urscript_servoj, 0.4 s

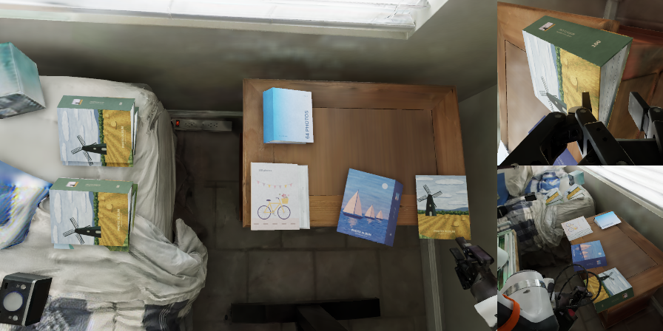R joints -69 43 8 -137 116 135 84, 321 -314 1, 76 1 -65, -65 -11 -75, 43. Camera 427 323 876, 15 -9 -98, -5 -100 8
servoj([-1.2123, 0.7421, 0.1330, -2.3878, 2.0328, 2.3626, 1.4622])
rq_move(130)

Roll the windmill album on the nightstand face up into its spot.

servoj([-1.1619, 0.8173, 0.1701, -2.3209, 2.2166, 2.3706, 1.4078])
rq_move(0)
